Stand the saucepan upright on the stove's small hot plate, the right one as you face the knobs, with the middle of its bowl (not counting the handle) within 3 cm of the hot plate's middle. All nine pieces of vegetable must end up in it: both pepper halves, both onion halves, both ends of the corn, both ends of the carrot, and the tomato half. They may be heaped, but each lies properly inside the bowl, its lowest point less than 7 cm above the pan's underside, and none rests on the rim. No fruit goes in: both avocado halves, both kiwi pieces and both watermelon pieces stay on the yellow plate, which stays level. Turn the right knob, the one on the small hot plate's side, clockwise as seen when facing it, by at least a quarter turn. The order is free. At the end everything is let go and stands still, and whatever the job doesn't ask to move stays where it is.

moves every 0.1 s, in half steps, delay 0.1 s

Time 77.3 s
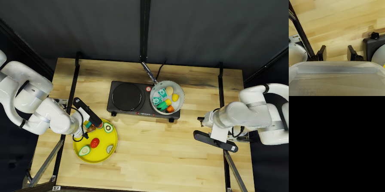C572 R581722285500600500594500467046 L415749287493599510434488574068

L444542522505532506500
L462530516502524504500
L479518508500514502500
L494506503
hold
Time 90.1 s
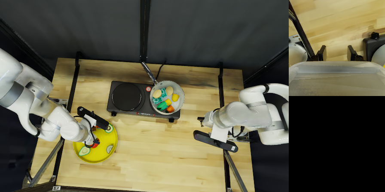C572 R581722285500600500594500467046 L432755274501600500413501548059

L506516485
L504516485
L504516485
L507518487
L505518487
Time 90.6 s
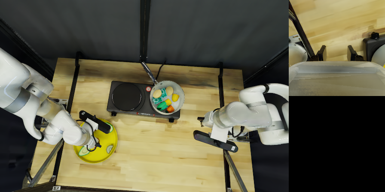C572 R581722285500600500594500467046 L434759270501600499413501548058

L503520490
L503522494
L500524498
L500526500
L498518500
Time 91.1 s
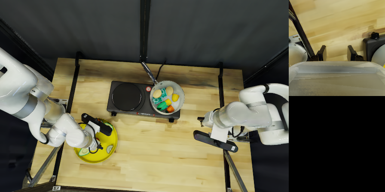C572 R581722285500600500594500467046 L435765268501600499413501548058

L496514500
L500516500
L498514502500500502493
L498508502502500502493
L500502500502500500487
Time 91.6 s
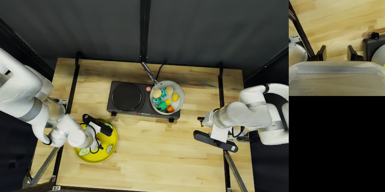C572 R581722285500600500594500467046 L434768268500600500412500548053

L502500498500500500487
L502500500500500500487
L500500500500500500487
L500488500500500500487
L500474500500500500487
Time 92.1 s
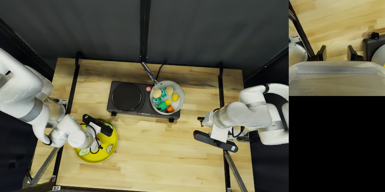C572 R581722285500600500594500467046 L434768269500600501413499549041

L504468498498500498487
L506468495498500498493
L504470498500500498493
L504470498500500498493
L502482498
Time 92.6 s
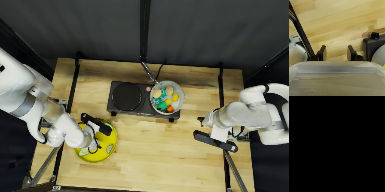C572 R581722285500600500594500467046 L434760269500600501413500549040

L504494498
hold
hold
L506496497500498500490
L526488495498490498490
L553478492496478496490
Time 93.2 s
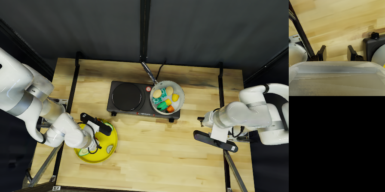C572 R581722285500600500594500467046 L436758268501600500411501546040

L579470489495468494490
L604460490493460495490
L624454496491452493490
L644446506491446491490
L655442519489442491490
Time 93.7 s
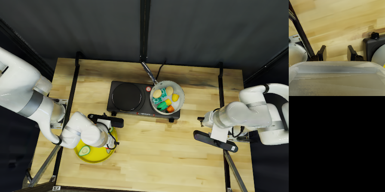C572 R581722285500600500594500467046 L465748267508600495400508505040

L667438533489438489490
L669438551489436489490
L669438567487436489490
L662440582485436490490
L656438595485436490490
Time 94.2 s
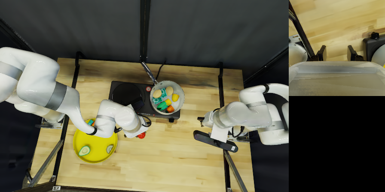C572 R581722285500600500594500467046 L508731283521597491418513445040

L641444607487440489490
L625448613487444489490
L605452611487448489490
L589458607489454489490
L571466597489460491490
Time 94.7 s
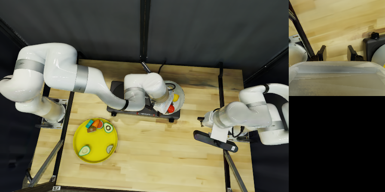C572 R581722285500600500594500467046 L538718313534594494459509409040

L554472582491468493490
L537480560495478494490
L520488534498488496490
L507498511
hold
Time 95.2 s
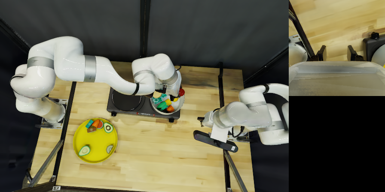C572 R581722285500600500594500467046 L547713326539592496476506403040

hold
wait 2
L504528500
L504590500
L496642500
L486628500499500506490
